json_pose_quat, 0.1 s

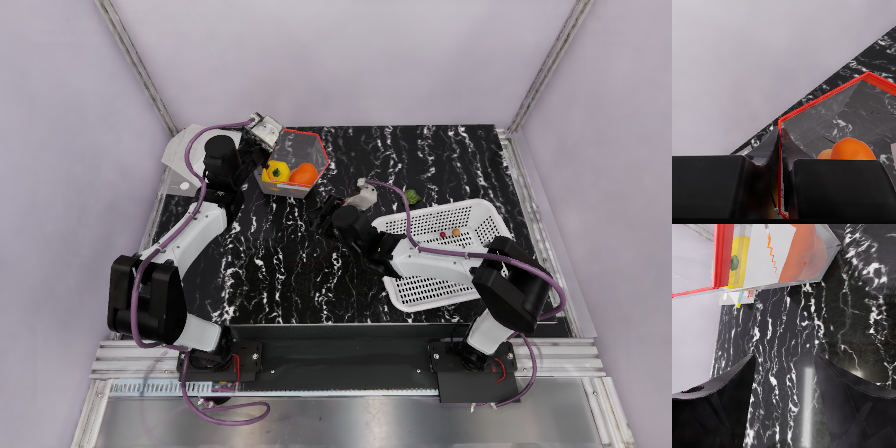R 308 61 168, 84 42 -35, 10 -75 -66, 56. L 458 172 303, 88 -48 -1, -44 -80 -42, 1. Camera -176 13 948, 51 1 -86, 0 -100 -1
{"right": {"position": [0.308, 0.061, 0.168], "rotation": [0.330, -0.812, 0.130, -0.464], "gripper": 0.056}, "left": {"position": [0.458, 0.172, 0.303], "rotation": [0.023, 0.636, -0.319, 0.703], "gripper": 0.001}}

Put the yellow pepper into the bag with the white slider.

{"right": {"position": [0.292, 0.083, 0.183], "rotation": [0.412, -0.781, 0.270, -0.383], "gripper": 0.045}, "left": {"position": [0.454, 0.162, 0.268], "rotation": [0.057, 0.674, -0.340, 0.653], "gripper": 0.000}}
